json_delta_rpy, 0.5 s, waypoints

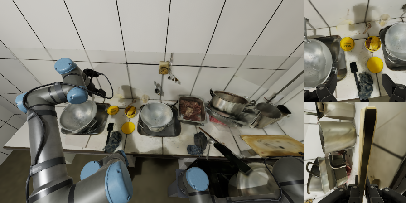R 182 -1085 151, 81 32 -50, -48 -14 -87, 12. L 399 332 432, 36 -2 -93, -12 -99 -2, 88. Camera -121 -46 984, 67 2 -75, 4 -100 1

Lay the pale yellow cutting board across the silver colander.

{"right": {"position": {"x": -51.4, "y": 54.1, "z": 194.1}, "rotation": {"roll": -17.4, "pitch": 16.1, "yaw": -17.9}, "grip": 0.01}, "left": {"position": {"x": 33.2, "y": -43.5, "z": 6.1}, "rotation": {"roll": 1.6, "pitch": 11.8, "yaw": -9.1}}}
